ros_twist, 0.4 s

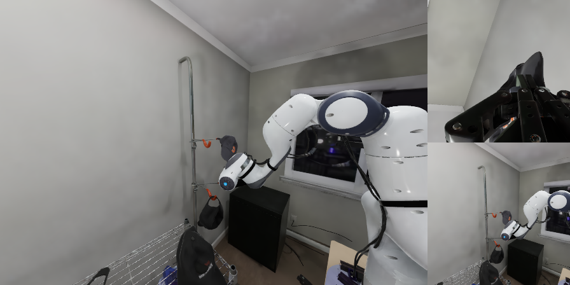R 659 -157 345, 50 -86 -5, 80 49 -35, 4. Camera 139 564 633, 70 -70 -16, -71 -71 0

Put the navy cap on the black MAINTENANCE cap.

twist: {linear: {x: -0.011, y: -0.005, z: 0.024}, angular: {x: -0.01, y: 0.01, z: -0.01}}
gripper: {position: 0.000}
